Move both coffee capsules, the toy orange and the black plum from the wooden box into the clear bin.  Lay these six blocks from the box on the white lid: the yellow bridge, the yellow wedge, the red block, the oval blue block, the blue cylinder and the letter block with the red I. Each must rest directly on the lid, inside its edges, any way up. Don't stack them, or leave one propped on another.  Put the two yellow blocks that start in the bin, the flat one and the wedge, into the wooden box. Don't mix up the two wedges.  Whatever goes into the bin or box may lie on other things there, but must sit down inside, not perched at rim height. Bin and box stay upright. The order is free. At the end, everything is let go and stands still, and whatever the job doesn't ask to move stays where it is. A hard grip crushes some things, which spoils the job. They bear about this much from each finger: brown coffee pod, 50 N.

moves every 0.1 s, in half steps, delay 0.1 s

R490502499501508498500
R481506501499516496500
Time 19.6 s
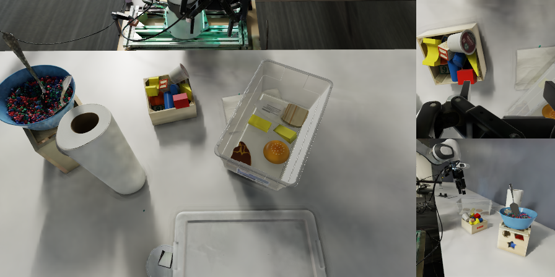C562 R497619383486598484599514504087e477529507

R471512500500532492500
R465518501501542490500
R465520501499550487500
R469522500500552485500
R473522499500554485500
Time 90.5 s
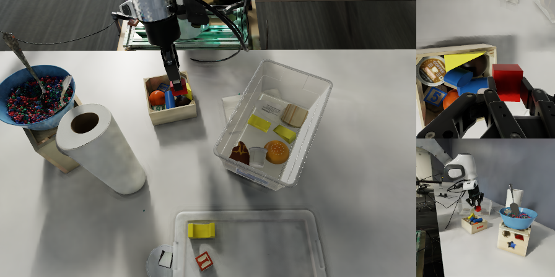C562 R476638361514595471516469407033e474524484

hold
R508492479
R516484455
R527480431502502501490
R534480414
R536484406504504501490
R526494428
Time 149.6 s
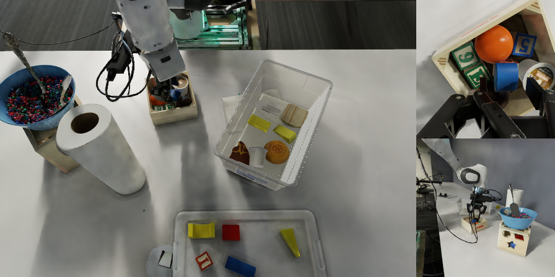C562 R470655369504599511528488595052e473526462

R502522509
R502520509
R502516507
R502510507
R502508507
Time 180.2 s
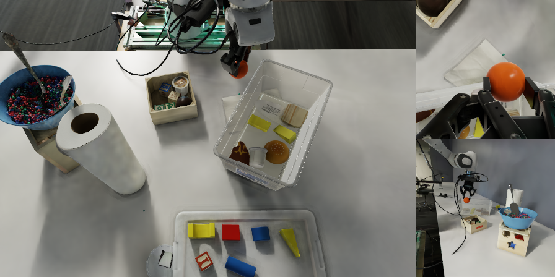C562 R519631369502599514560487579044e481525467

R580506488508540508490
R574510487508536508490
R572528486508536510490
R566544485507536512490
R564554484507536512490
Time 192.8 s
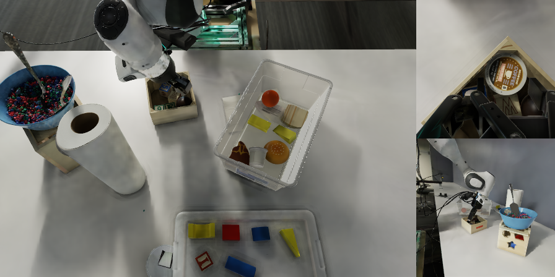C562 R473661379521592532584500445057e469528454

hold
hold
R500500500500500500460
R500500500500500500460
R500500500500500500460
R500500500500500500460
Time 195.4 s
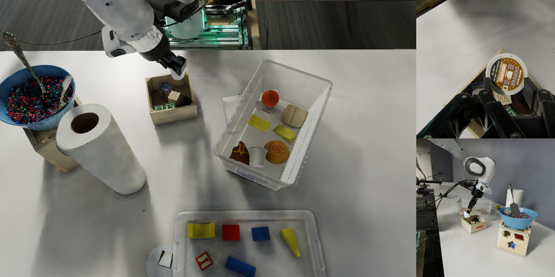C562 R472642379521592532584500445043e472525464

R500502494
R499502496
hold
hold
hold
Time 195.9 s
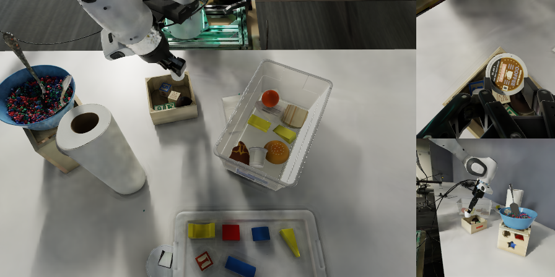C562 R472642378522592533584500445043e472526462

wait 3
R518492486498496501490
R539486471496492501490
R558478455494488500490
R571472445494484500490
R577472438494480500490
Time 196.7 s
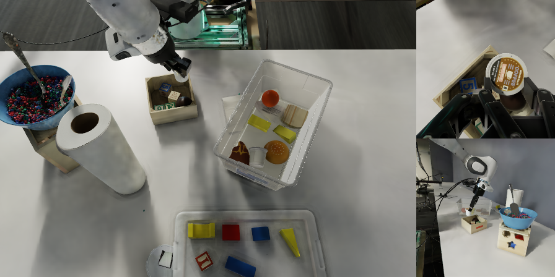C562 R478639373520593531586499449043e472526461

R556480453496486499490
R554482453498482501490
R553482448496480501490
R562480440496476501490
R548484451496478501490
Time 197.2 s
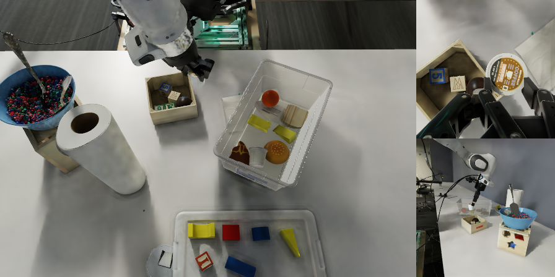C562 R490634364517594529591496459043e473527457

R551486450495476503490
R554484446495474503490
R562482438493470502490
R551486450495474503490
R554490446495472503490
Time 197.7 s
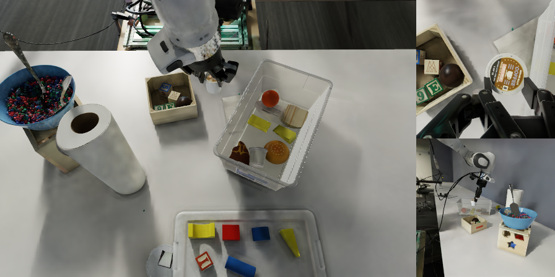C562 R500630357514595528595495470043e473529451

R555492442495470503490
R565490435495466503490
R554494446496472501490
R557500443496472501490
R560506438495470503490
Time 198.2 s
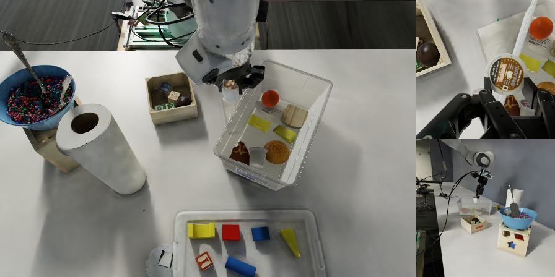C562 R511627347509596526599495485043e474533442

R568510431495466503490
R559510443498472501490
R558528445498474501490
R554544444498474501490
R552552446496474501490
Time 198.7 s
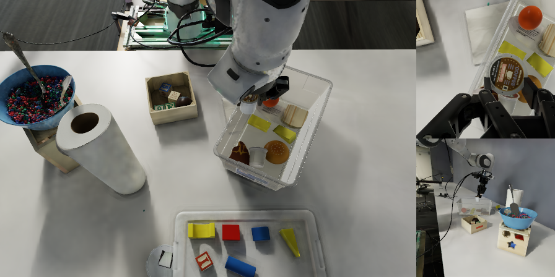C562 R521629339504597525600496498043e476539432

R545570454496474501490
R537584462496476501490
R530590467494478500490
R522588471494484500490
R517578476494488500490
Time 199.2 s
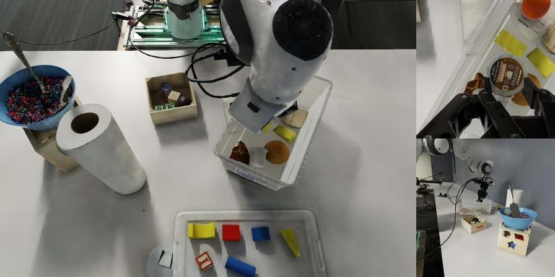C562 R526643335501596526600496508042e478546424

R513564481492490500490
R511544482492490500490
R510536486491490502490
R508532488491490502490
R507532489491490502490
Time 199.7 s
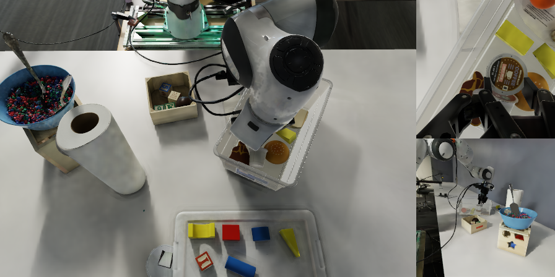C562 R526651334502596527600496509042e478549420

R507534489491492502490
R506528491491492502490
R506528491491492502490
R506528491491492502490
R506528491491492502490
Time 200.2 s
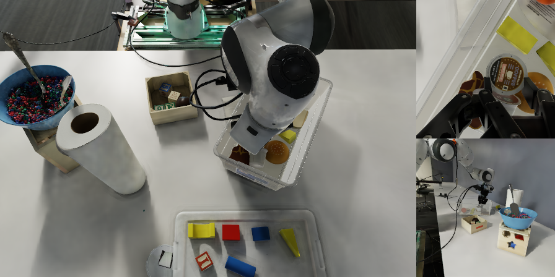C562 R526655333502596526600495508042e478551419

R506526493491492502490
R506522493491490502490
R506516493491490502490
R506512491491490502490
R506510491491492502490
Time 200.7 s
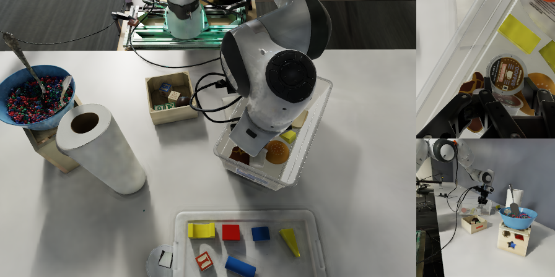C562 R526657333502596526600495509042e478551418

R506510491493492502521
R507508496493492502521
R504506499495494503521
R500502500498498501514
R496498501499500502505
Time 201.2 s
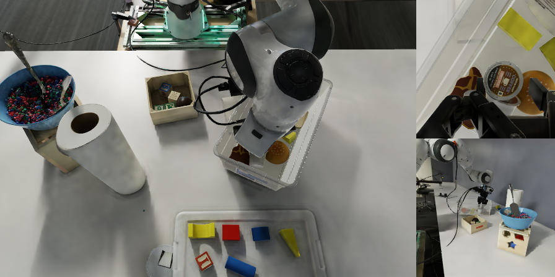C562 R528659332500597523599497512061e479551418

R494496500
R496494501
R498494501
R499494504
R499496504
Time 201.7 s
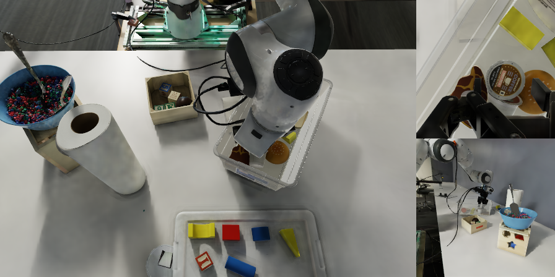C562 R527659332500597523599497512063e480551419

R501498504
R501500504
R501500504
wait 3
R501478498
R500456492
R495426497499494498500
R492404500497490497500
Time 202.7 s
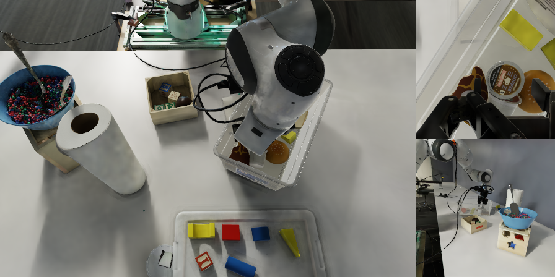C562 R526655332499598522599498513063e479548421

R467400522491478494500
R445404543488468491500
R426430561488462491500
R417456571486460490500
R432478560486468492500
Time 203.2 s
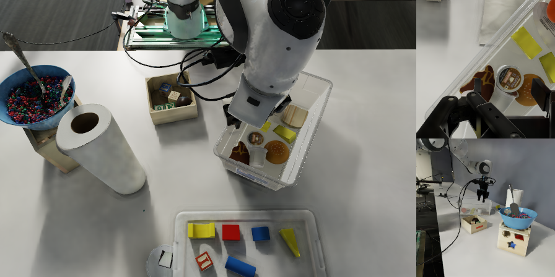C562 R517638336498599516595497531063e477539433

R436494561484466491500
R436502561481462493500
R452504549483468493500
R445506551483466495500
R440506554481462495500
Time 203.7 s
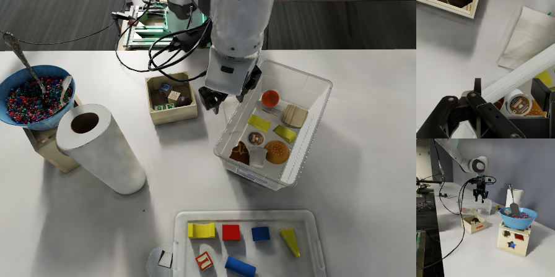C562 R506638345497600508587498550063e476530448

R452504541483470495500
R442506545482468497500
R437508547480466497500
R448508538482470497500
R440512544482470499500
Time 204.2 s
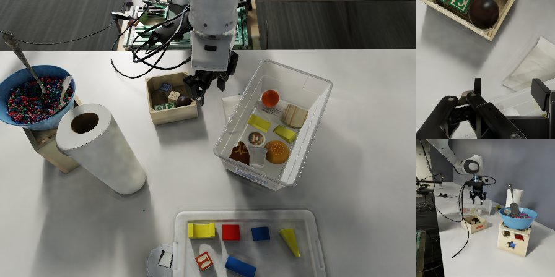C562 R495639354498600498573503568063e477526463

R436516545482468499500
R441516542484470500500
R442518540484472500500
R449516534485478500500
R457516528485480500500
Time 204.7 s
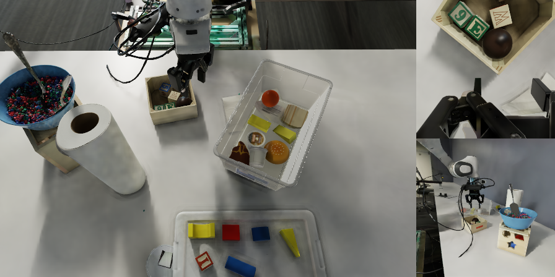C562 R484643363497600491560509580063e479524474

R465514522487484501500
R475510516490488499500
R483508510492490498500
R486506505492492498500
R489508501492494498500
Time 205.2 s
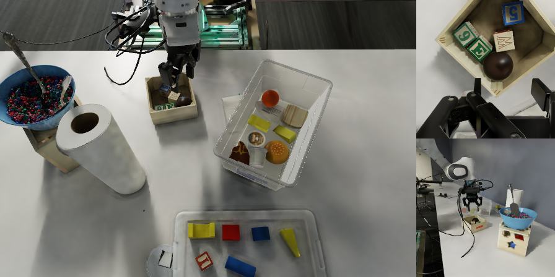C562 R478645368497599487553512584063e479524480

R490508499492494498500
R492508500493494496500
R492508500493494496500
R495504497495496497500
R500502494495498497500
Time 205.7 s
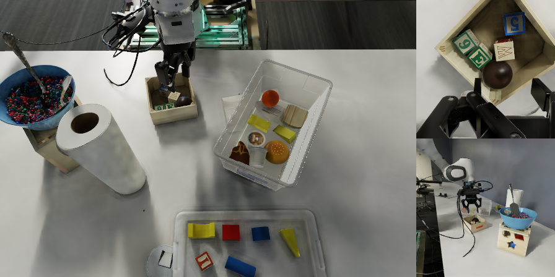C562 R475647370497599486551514585063e479524481

R505500491495498497500
R506498487495498497500
R506498487495498497500
R506498487495498497500
R505500491
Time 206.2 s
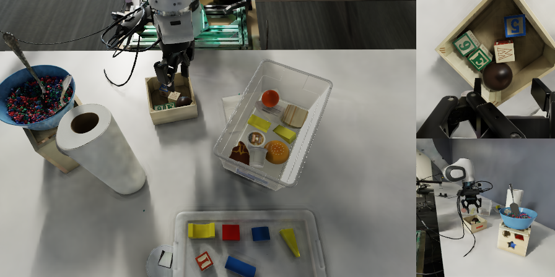C562 R475647369498599485550514585063e479524482

R503500495
R503502497
hold
hold
hold
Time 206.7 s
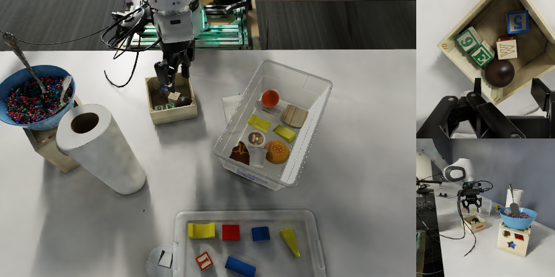C562 R476647368498599484550515585063e479524481

R499518498502496501491
R497536495501492502491
R498554491501494502494
R499562489
R499554489
R497548489
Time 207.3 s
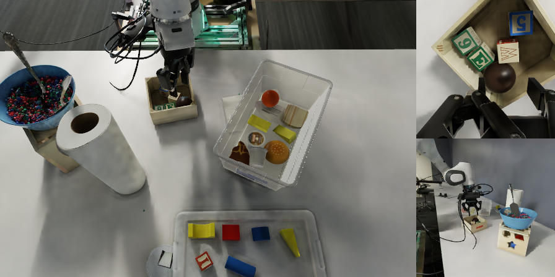C562 R476654368499599483548515587055e478524477

R497540489
R495534488
R494530490
R494526490
R492524490
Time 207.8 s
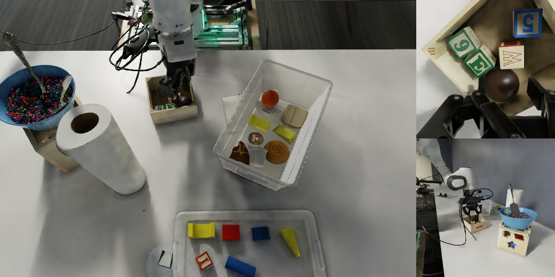C562 R476659367499599484546515587055e476524470

R492518492
R492518492
R492520490
R494516490
R494512492
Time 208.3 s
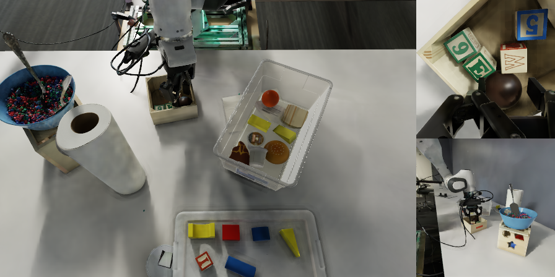C562 R476663367499599484546515587055e475525467

R494508492
R494504492
R494504492
R496502493
R496502493
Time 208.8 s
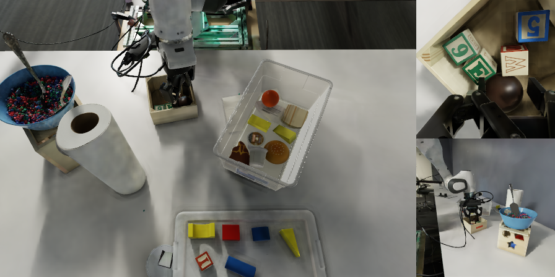C562 R475663367498599484547515587055e475525466

R498502491
R500500494
R501500496
hold
hold
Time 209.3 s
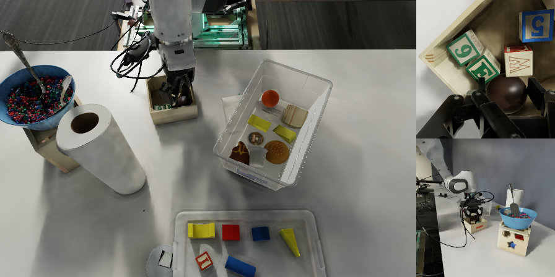C562 R475664366498599484547515587055e475525465

hold
hold
R499500502502498501460
R499500502502498501460
R499500502502500501460
R500504506502500499460
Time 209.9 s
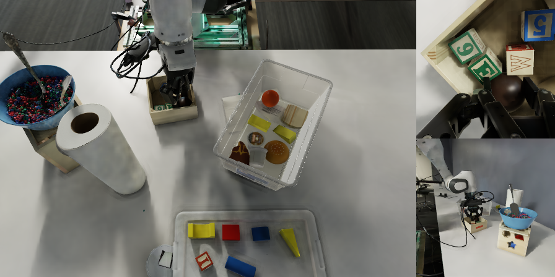C562 R475663365498599483547516587042e475525465

R500504508502500499460
R500504508502500499460
R500504506502500499460
R500504506
R500504506
R500504506
R500504506
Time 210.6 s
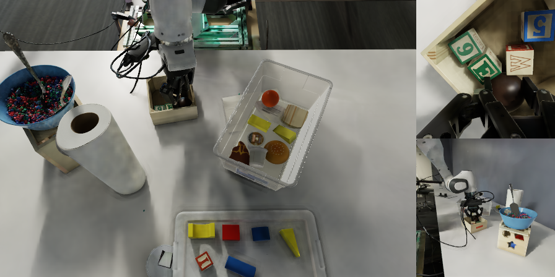C562 R475663365498599483547516587042e475525465

R500490506
R500476506
R500446506
R499418504
R501396496
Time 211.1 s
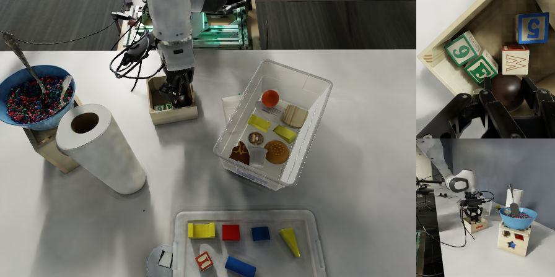C562 R475662367499599487548512587042e475525467

R502384492493498502490
R506408493493498502490
R505438495494498500490
R505464497
R505478495
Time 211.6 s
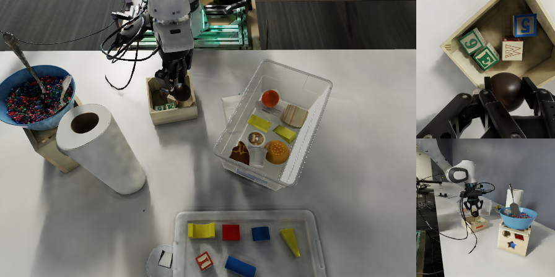C562 R475649366498599486548513587042e478524477

R503484495
R503484495
R503484495
R503484495
R503488497
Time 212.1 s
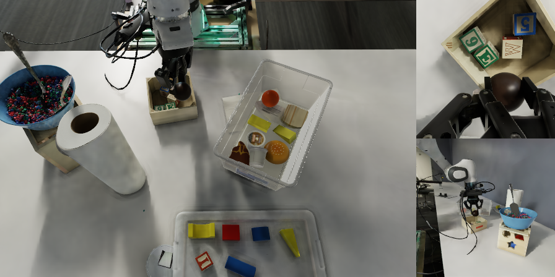C562 R475647366498599485547514587042e478524478

R501494498
hold
hold
R499504502
R499504502
R499504502
R499504502
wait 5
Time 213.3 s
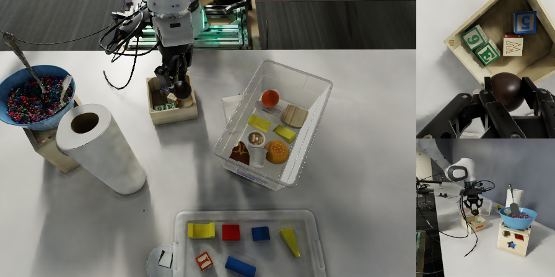C562 R475646366498599484547515587041e478524479

hold
R512480487
R525458478
R554432453498502501490
R580412433495504503490
R591420425495508503490
R588440426495508503490
R578462428497508503490
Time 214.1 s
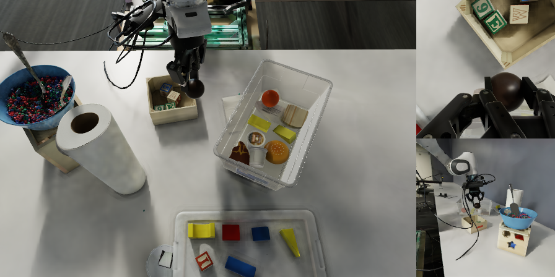C562 R488634357499598481548517586041e479524478

R553482442499508504490
R554494438501508504490
R559500433499508504490
R570500426499508504490
R560502438499508504490
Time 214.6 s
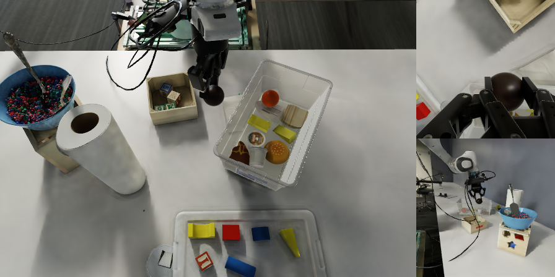C562 R498631349497598480550519585041e479525471

R561506436498508501490
R564510432497508503490
R572514426495508503490
R563512436497506503490
R565518435496506501490
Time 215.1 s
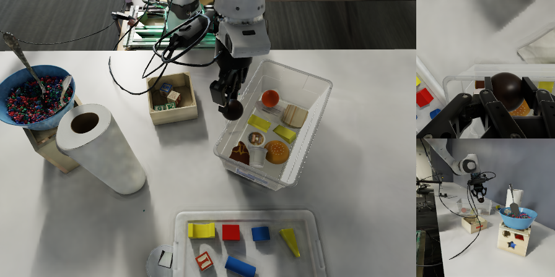C562 R510634339495597478552521583041e478527458

R566522431496508501490
R572526424496508501490
R563522436496508501490
R565528435496506501490
R566532433495508503490
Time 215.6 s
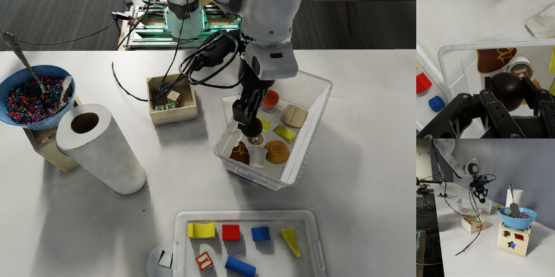C562 R520639330495597476554522581041e478531446

R571536428495508503490
R558530439495506503490
R556540438496506501490
R552548437495506503490
R544542444495506503490
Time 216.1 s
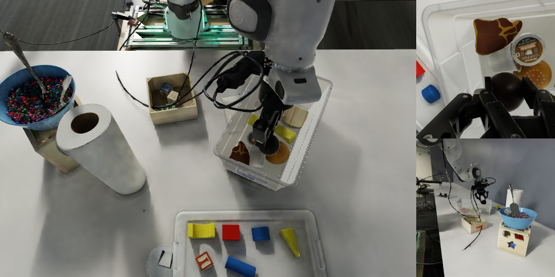C562 R530646322494597475555524580041e479538434

R535550456495506503490
R524550465498504501490
R514544473496504501490
R511536474494504500490
R513528475492504500490
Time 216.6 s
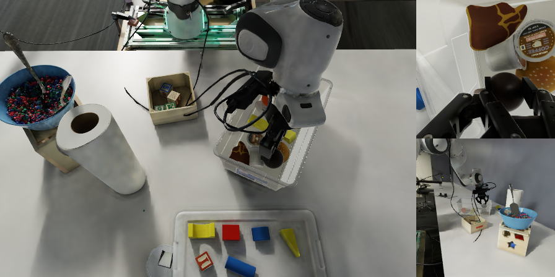C562 R533656319493597477556523580041e481543427

R515522475492502500490
R516518478492502500490
R514512479492502500490
R512512478492502500490
R510512480492502500490
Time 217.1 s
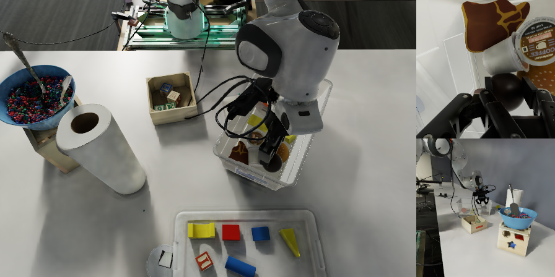C562 R533661319492597477556523579041e482546424

R510514480492502498490
R510512478492502498490
R510508480492502498490
R512502480492502500490
R512498480492502500490
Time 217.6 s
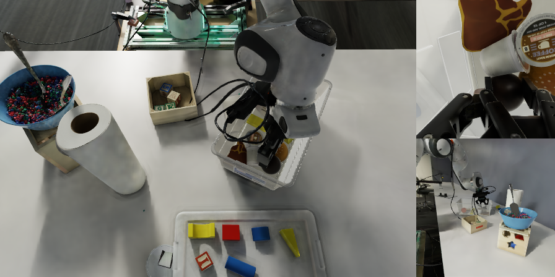C562 R533663319493597477556523579041e482547423

R512496480492502500490
R512496480492502500522
R511496482492500498522
R509498488496500499524
R505504495498500499517
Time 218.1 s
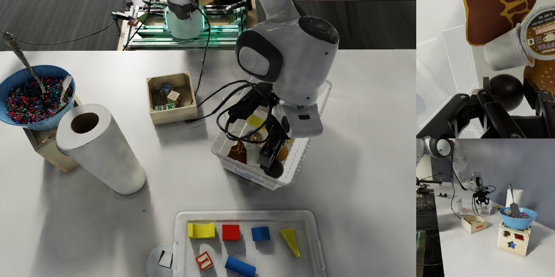C562 R534662317492596474557525578050e482547423

R503502497500500500508
hold
hold
hold
hold
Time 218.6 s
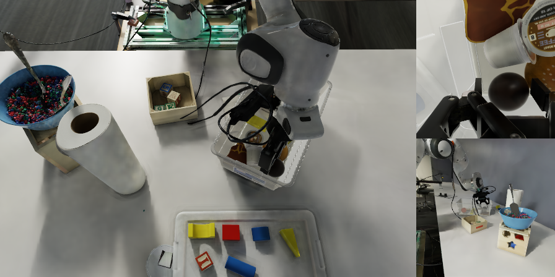C562 R535663316493596474557526578062e483547422

hold
R499500504
R499500504
R499500504
R499500504
R499500504
R499500504
R499500504
R499500504
R499500504
R497500503
R497500503
R497500503
R497500503
R497498503
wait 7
R500478506
R503460513
R504444518
R502434523
R497446549509498498500
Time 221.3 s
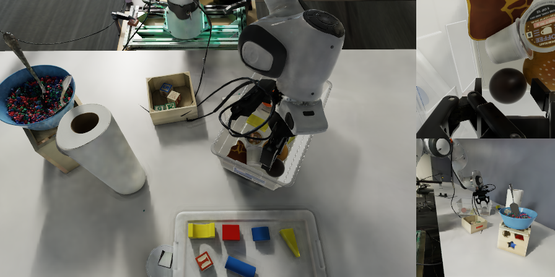C562 R535657317492596474557526578062e482545425

R490460574516496500500
R489476572516496500500
R489486580519494499500
R489492588523494500500
R488494592525494499500
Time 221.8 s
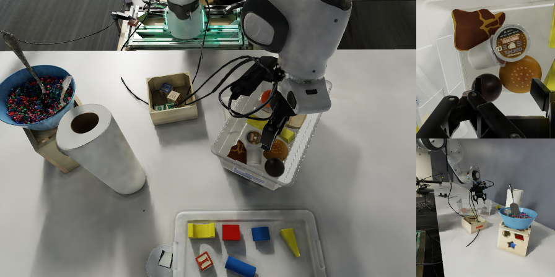C562 R534651330492599485554517582062e481539432

R491494566519496499500
R491494556515496500500
R493496550513496499500
R493498548513496499500
R495496542511498499500
